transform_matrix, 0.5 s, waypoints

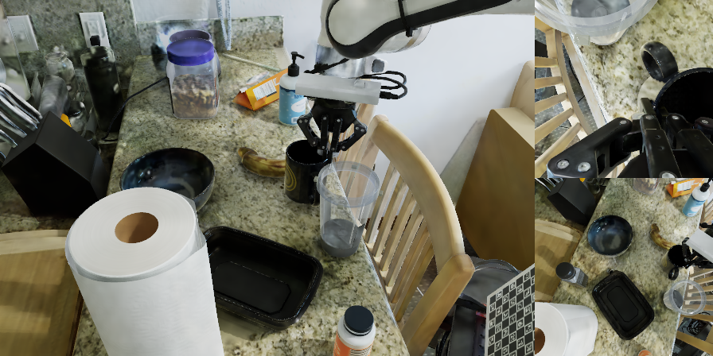R 498 -94 101, -4 26 -96, 99 15 0, 7. Camera 321 582 628, 31 -71 -63, -91 -41 0
matrix: -0.144 0.989 -0.038 0.498 0.954 0.149 0.260 -0.094 0.263 0.001 -0.965 0.101; gripper: 0.007

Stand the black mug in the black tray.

matrix: -0.410 0.906 -0.105 0.525 0.873 0.423 0.243 0.069 0.264 0.008 -0.964 0.154; gripper: 0.000
